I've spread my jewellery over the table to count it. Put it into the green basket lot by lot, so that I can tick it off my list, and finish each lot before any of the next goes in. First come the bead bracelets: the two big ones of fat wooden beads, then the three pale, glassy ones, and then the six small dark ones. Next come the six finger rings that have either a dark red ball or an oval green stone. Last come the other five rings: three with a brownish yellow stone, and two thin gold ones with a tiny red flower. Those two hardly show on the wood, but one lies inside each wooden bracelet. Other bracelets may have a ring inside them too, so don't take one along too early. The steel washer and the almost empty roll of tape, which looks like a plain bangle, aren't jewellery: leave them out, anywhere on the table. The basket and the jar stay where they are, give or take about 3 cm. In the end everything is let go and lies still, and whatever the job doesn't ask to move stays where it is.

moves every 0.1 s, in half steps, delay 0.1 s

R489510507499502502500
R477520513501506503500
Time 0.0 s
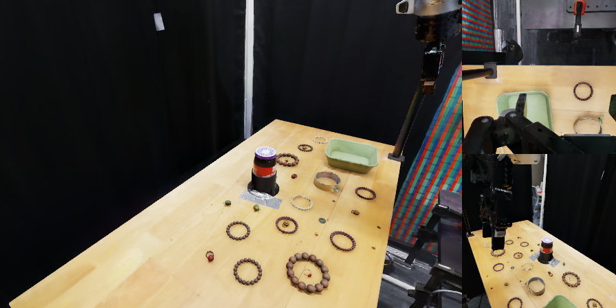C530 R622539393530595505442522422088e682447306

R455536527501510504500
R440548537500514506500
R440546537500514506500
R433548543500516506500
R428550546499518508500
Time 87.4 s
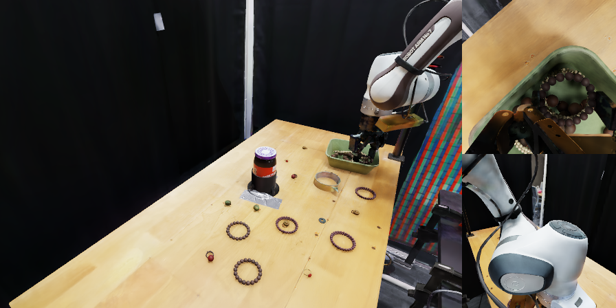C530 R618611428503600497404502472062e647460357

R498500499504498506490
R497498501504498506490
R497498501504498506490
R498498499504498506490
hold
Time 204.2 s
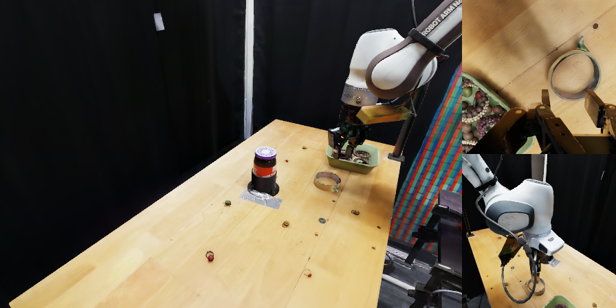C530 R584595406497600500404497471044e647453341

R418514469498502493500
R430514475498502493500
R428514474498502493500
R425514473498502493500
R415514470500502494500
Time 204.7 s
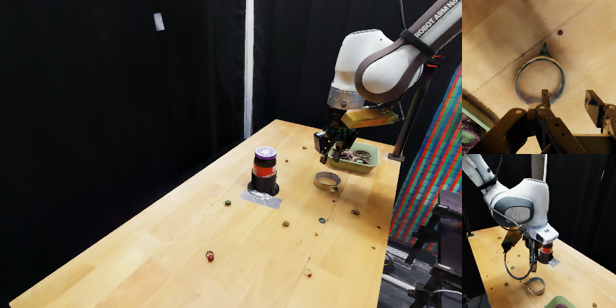C530 R572595399497600500404497471044e642455341

R430514475500502494500
R426516476501502492500
R422516475499502491500
R410516473499502491500
R427516480498502493500
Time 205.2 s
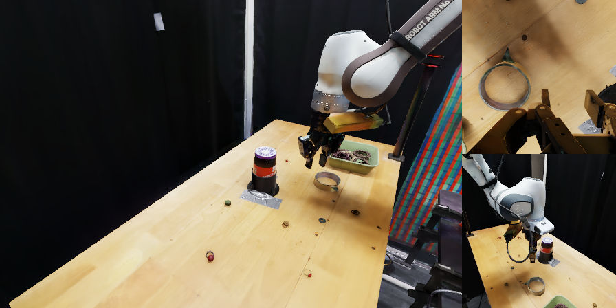C530 R558595393497600500404497471044e637457341

R422518481500502494500
R420518482501502492500
R408518478501502492500
R423518483501502492500
R419520484500502494500
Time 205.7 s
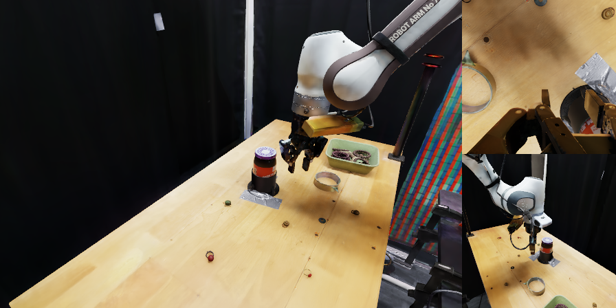C530 R544595388497600500405497470044e630461341

R416520487501502492500
R406520486501502492500
R422520489501502492500
R416522492501502492500
R413524495501502492500
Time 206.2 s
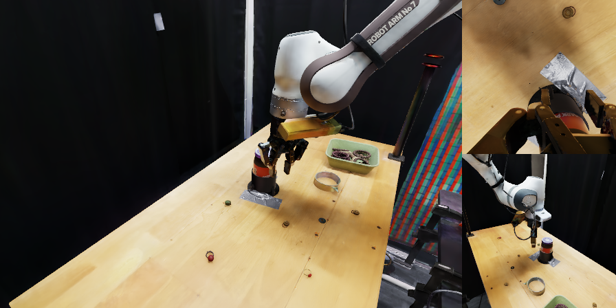C530 R530595384497600499405497470044e623467342

R403522496501502492500
R419522497501504492500
R415530497502504492500
R410536498502502492500
R400538497502502492500
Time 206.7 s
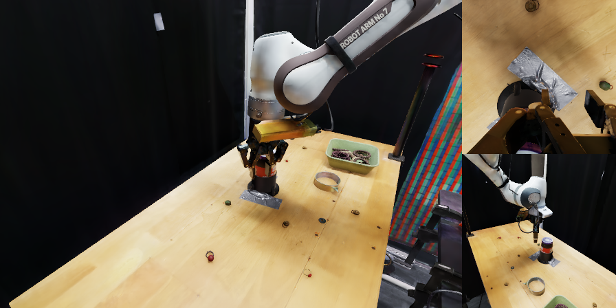C530 R516596383497600499404497471044e615474343

R418536499502502494500
R420552499502502494500
R424568500502502492500
R427574499502502492500
R437582500502504492500
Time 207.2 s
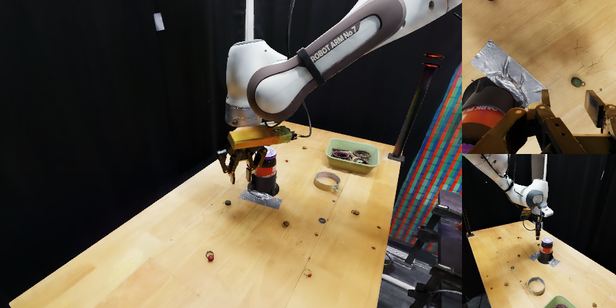C530 R503601382497600498405497470044e607485344

R451584501502504492500
R466578501502502492500
R478560503504502493500
R485550501504502495500
R489544501504502495500
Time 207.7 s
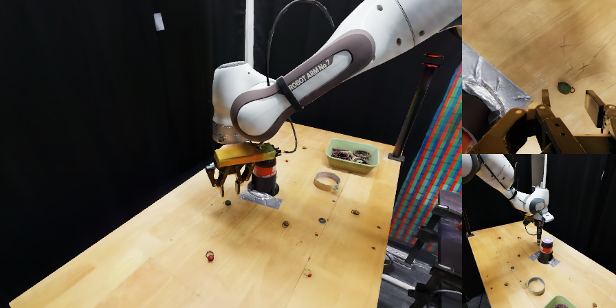C530 R497611382498600498404497471044e602496345

R494542500504502495500
R494542500504502495500
R494538500504502495500
R494538500504502495500
R494540500504502495500
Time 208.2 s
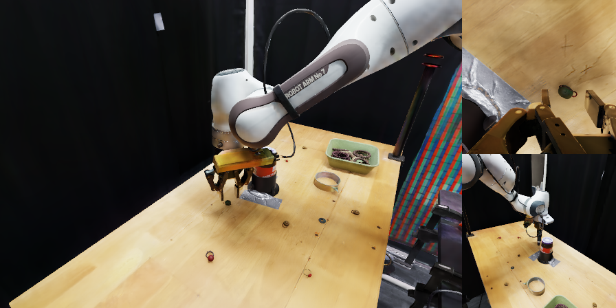C530 R497614382498600498404498471044e601498346

R494542500504502495500
R494538498
R494532498
R494526498
R494524500
